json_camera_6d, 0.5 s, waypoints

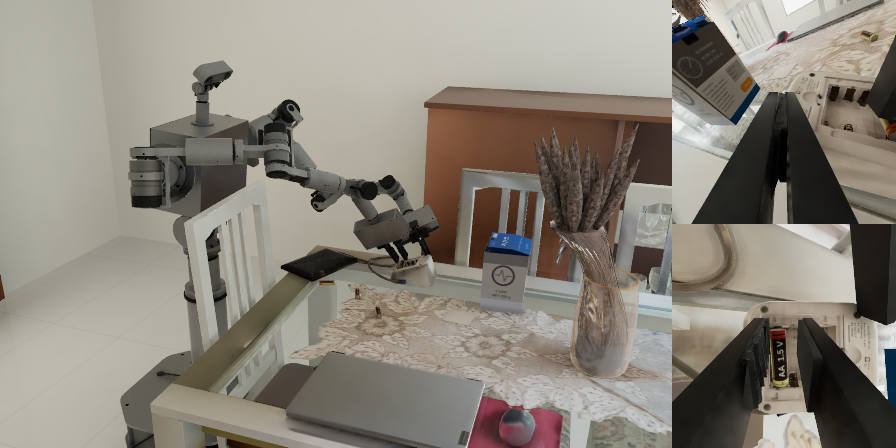R 196 98 1975, 51 68 53, 85 -30 -44, 20. L 274 77 1975, 19 59 -78, -90 42 9, 0. Camera 836, 0 -94 -34
{"right": {"position": [0.196, 0.098, 1.975], "rotation": [0.141, -0.674, 0.726, 0.848, -0.296, -0.439], "gripper": 0.020}, "left": {"position": [0.274, 0.077, 1.975], "rotation": [-0.385, -0.689, -0.614, -0.903, 0.420, 0.094], "gripper": 0.000}}

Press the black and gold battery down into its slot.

{"right": {"position": [0.198, 0.095, 1.977], "rotation": [0.134, -0.668, 0.732, 0.852, -0.300, -0.429], "gripper": 0.019}, "left": {"position": [0.273, 0.077, 1.975], "rotation": [-0.385, -0.689, -0.615, -0.903, 0.420, 0.095], "gripper": 0.000}}
